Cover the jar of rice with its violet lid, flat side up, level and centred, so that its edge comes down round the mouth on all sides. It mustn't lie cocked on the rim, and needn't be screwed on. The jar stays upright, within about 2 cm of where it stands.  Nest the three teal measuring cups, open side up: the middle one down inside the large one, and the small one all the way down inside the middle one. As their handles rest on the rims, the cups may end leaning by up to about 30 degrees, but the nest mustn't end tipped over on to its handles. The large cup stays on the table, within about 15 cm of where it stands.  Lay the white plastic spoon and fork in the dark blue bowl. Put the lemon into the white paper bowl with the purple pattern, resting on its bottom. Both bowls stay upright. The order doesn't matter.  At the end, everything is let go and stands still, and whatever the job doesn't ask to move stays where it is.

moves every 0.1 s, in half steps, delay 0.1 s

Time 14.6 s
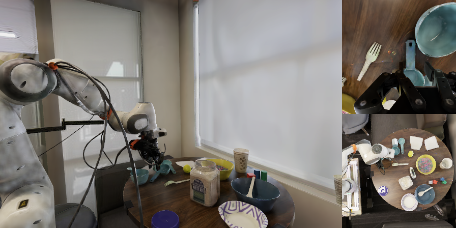C504 R479589459510598517416499555046e400489360

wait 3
R501508498
R504518500
R507536503
R511554506
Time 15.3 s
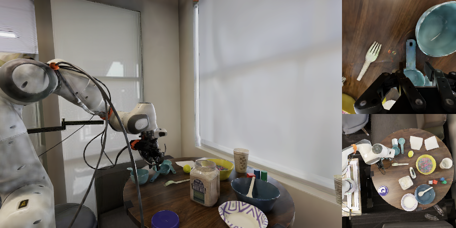C504 R479590459510598517416500554046e401489361

R511562506
R509566505
R505554504
R501540503
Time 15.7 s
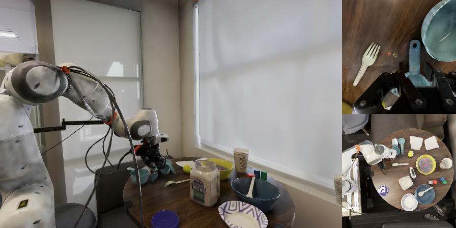C504 R481598460510598517416499554046e405489364

R500524500501500498460
R497512497501500498460
R498506495501500498460
R496504494501502498466
